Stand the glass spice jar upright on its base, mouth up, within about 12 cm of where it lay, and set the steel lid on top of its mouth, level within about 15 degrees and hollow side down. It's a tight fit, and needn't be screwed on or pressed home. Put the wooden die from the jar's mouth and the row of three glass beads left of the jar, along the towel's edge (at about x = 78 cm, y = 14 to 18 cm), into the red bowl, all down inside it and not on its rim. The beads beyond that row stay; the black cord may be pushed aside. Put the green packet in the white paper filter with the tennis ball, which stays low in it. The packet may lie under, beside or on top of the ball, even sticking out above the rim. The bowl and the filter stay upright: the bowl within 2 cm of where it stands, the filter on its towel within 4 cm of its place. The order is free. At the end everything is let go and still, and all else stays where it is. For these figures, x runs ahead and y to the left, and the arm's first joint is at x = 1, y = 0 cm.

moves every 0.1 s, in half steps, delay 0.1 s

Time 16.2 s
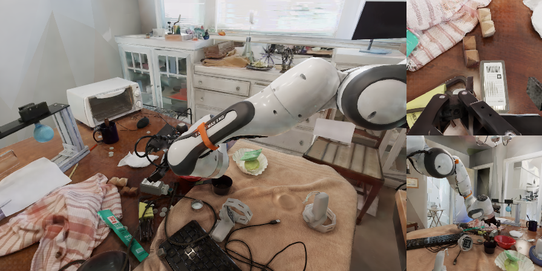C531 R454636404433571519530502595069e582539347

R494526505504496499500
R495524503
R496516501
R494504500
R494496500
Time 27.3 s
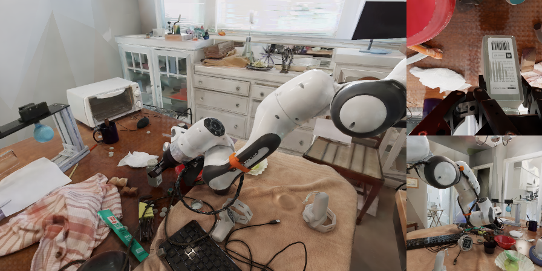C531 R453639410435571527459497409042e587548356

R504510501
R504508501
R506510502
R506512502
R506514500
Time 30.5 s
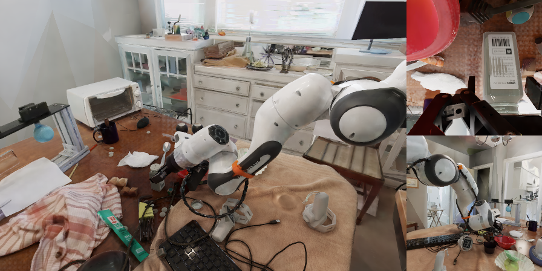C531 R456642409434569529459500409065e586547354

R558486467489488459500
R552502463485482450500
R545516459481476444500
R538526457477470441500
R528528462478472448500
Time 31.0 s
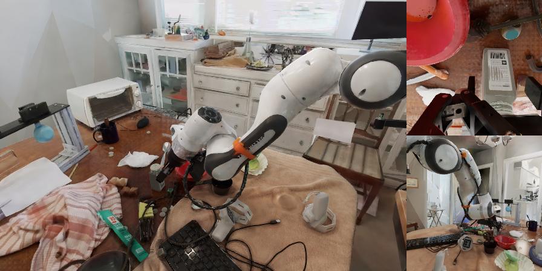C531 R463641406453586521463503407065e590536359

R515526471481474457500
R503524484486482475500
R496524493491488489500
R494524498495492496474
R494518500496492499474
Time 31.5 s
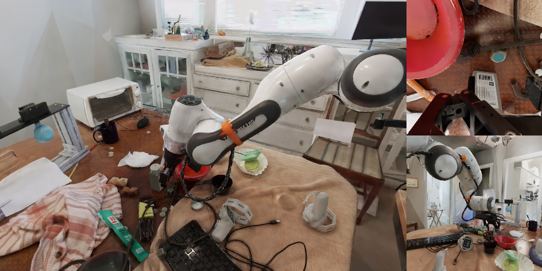C531 R467643402472595510473502404063e590538359

R494512498496494499477
R492506498496494499486
R494504498496496499495
R496502501
hold
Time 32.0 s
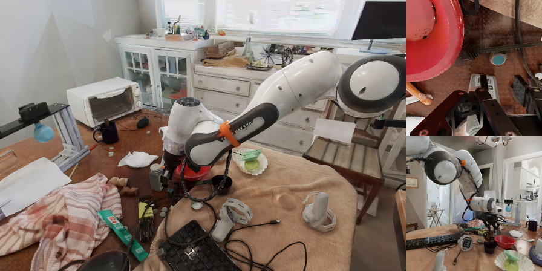C531 R467644401472596508475500403038e589541359

hold
hold
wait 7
R506516495
R510534495
R515548492
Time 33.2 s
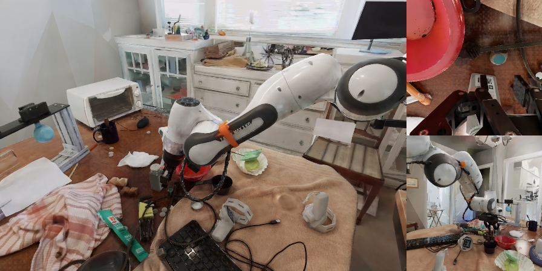C531 R466645401472596507476500403038e589543358

R514558494
R511554497
R508544502
R503528505505500506500
R500516508505500506500
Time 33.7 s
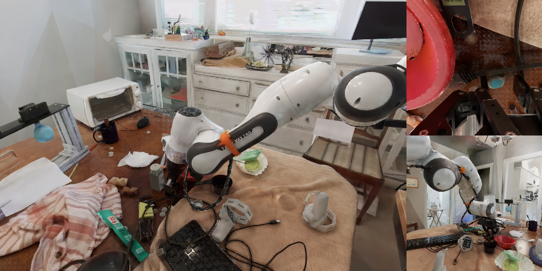C531 R469654399474596505476498403038e589546358

R498508508505500504500
R498506508505500504500
R500506508505500504500
R500506508505500504500
R500506506505500504462
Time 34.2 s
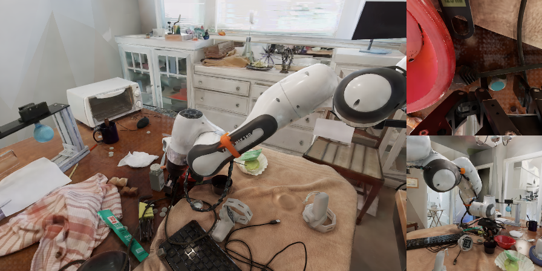C531 R469654400473596505476498403038e589547359

R501504504504500501462
R499502502502500501465
R500498500502500501475
R500498500500500500478
R500498500500502500478
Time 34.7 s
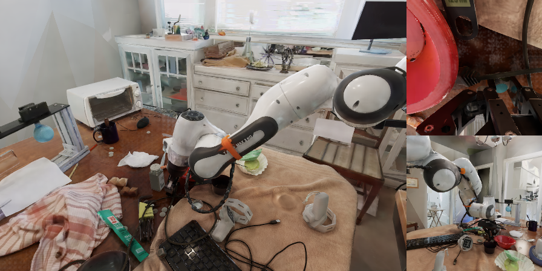C531 R469655400471596507477500403023e589547359

R502498501500502500478
hold
hold
hold
hold
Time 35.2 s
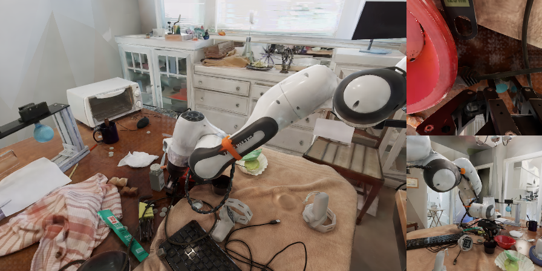C531 R469655400471596507476500403023e589547359

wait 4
R502470501
R502444501
R515408521
R530380540499502498490
R557398583496508493490
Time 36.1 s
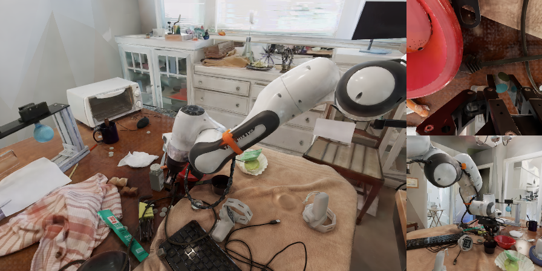C531 R468648402470595508476501403023e590542360

R580426613493514488490
R587474623489520487490
R582510620487520488490
R562552572488512490490
R541582533491506495490
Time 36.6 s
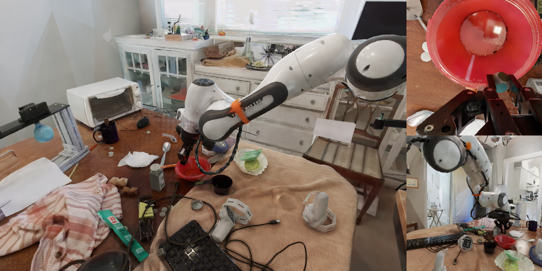C531 R483638426478597511464503407023e597534367

R518594497492500498490
R505592483493496502490
R492562485496496505490
R485534494498496506490
R484512499
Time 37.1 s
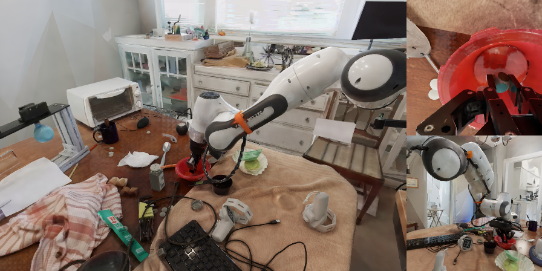C531 R490651427481598509461501408023e598540369

R483502501
R483500501499496502514
R485500502499496502509
R485502500499496502509
R490506499
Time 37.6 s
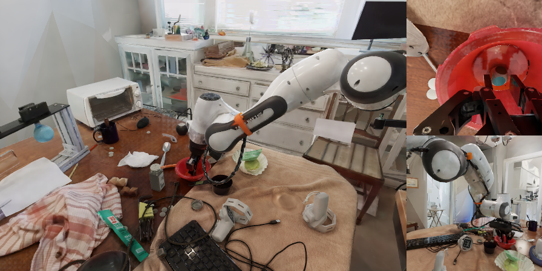C531 R489651427480597509462501408030e598541369

R494508498
R498508499
hold
hold
hold
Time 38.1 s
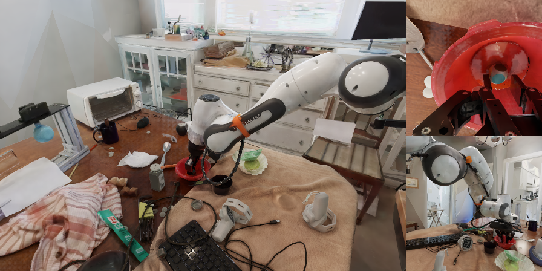C531 R488653427479597509463500407031e597543368

R502496499
R501496498
R501496498
R501498498
hold
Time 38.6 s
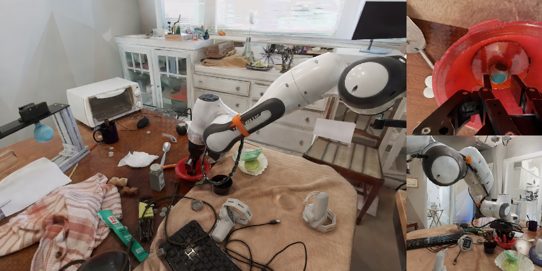C531 R488653427479597509463500407031e597543368

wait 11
R502468499
R502440499
R485412465499492498500
R471398429499484496500
R449424381498474493511
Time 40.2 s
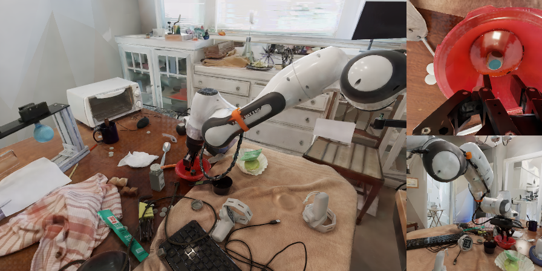C531 R485645426478597508464500407031e597540367

R433456349498466493511
R426490333500462492514
R420512331502464494506
R422536346503472497506
R422554361502480499500
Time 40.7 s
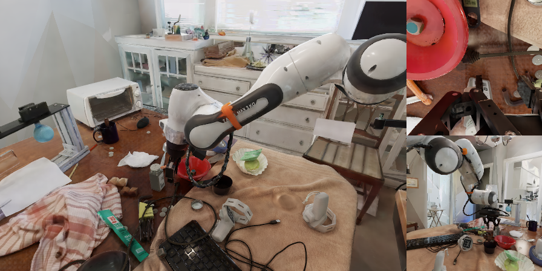C531 R471637396481598502484499401048e591533359

R435560400502490499500
R445562432
R464546475
R477530506505504504500
R488518521506506502500
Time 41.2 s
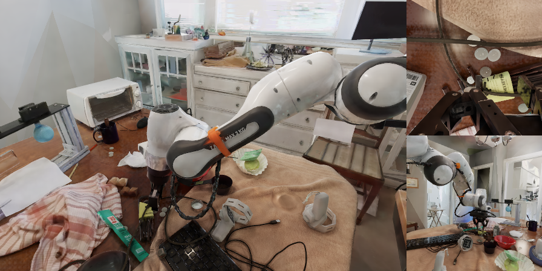C531 R462645375482598499492497400048e583541350

R491510524506506502500
R492508521506504502500
R494508515506504502500
R495510511506502502500
R496508507
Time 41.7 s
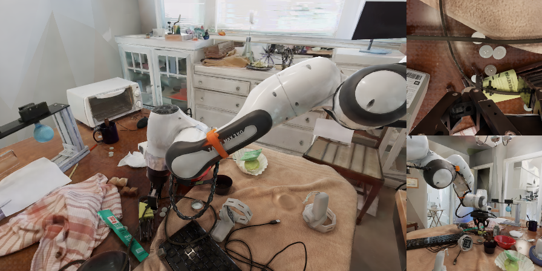C531 R461645377482598500491498400048e583543349

R496506505
R497502503
R497498503
R498498501
hold
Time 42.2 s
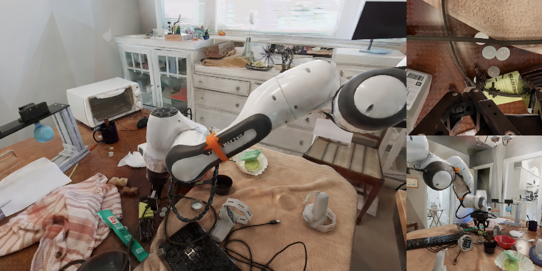C531 R461646378482598502490500400048e583545349

hold
hold
hold
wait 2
R513520498500508500500
R524540497500516500500
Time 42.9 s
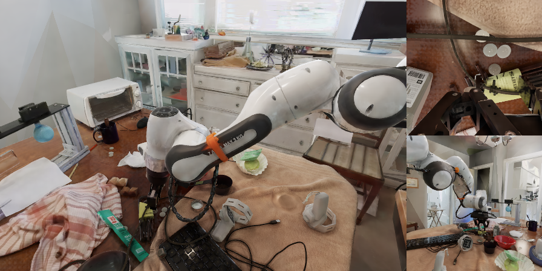C531 R460646378481598502490500400048e583545349

R533552495501518498500
R535554495499516498500
R526538495499510498500
R518526497
R511514499
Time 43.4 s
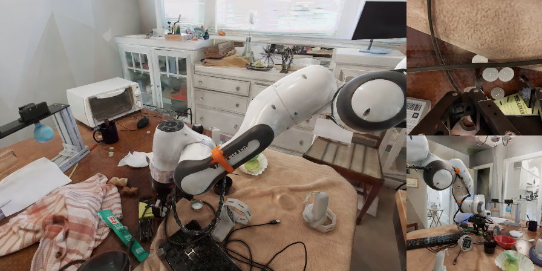C531 R464655377482598504481500402048e583545349

R506510500
R504508501
R502510501
R502510501
R502510501
R502510501499500502460
R502510501499500502460
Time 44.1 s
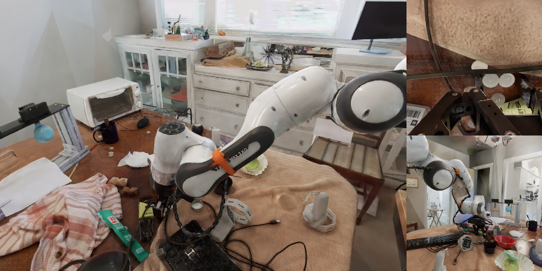C531 R465657377482598504480500402047e583546349

R504510501498500499460
R508512500499500498463
R508512500499500498464
R508512500499500498464
R508512500
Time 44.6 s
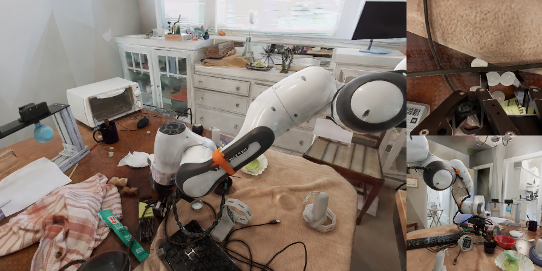C531 R464656377481598504480500402037e583545350

R508512500
R508512500
R508512500
R508512500
R508512500
R508512500
R508512500
R508512500
R508512500
R508512500
R508512500
R504490501
R499468502
R502432507
R504396514
R531378553
R561376584497502495490
R588404621497508495490
R604434638495510496490
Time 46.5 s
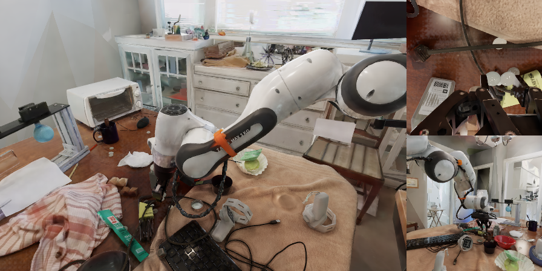C531 R464645385479598506478502402037e585539353

R604460643494512498490
R597474640494514500490
R585490624493512502490
R575502613494512505490
R558532567495506503490e522504523
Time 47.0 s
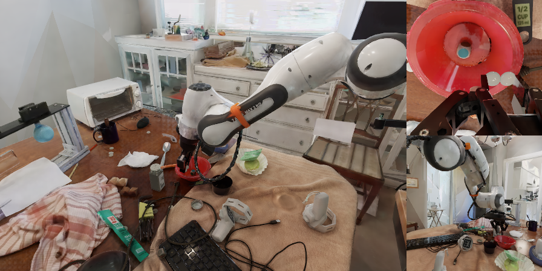C531 R484640419481598510464502407037e596533366

R542560527e509514511
R525572493
R514570475497496503490
R502540478499494504490
R498514485
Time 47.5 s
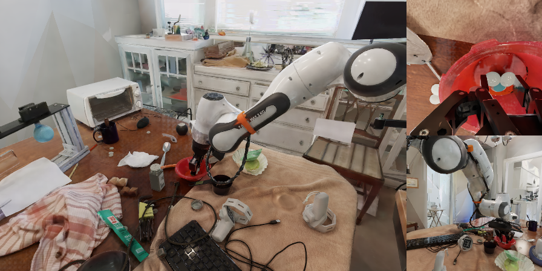C531 R493651426480597509461501408037e599536369

R501508488
R496496493
R495488496498498501514
R493484496498498501509
R495484496498496499509
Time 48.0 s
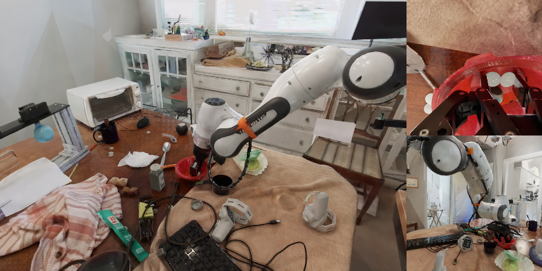C531 R493655424479597509461500408040e599537369

R496486499
R498488499
R502492501
R506498502
R506502500
